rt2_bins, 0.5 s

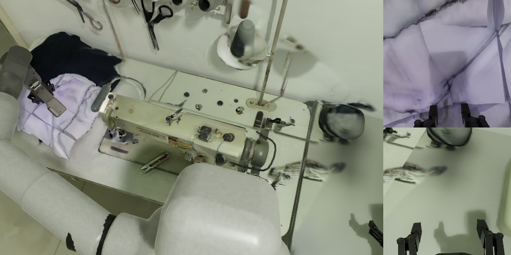R 262 -442 179, 78 28 -56, 35 -94 2, 72. L 394 677 94, 15 14 -98, -89 45 -7, 31. Camera -35 22 1131, 40 12 -91, 28 -96 0

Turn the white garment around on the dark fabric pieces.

0 128 128 128 128 128 128 0 127 127 126 128 128 128 142
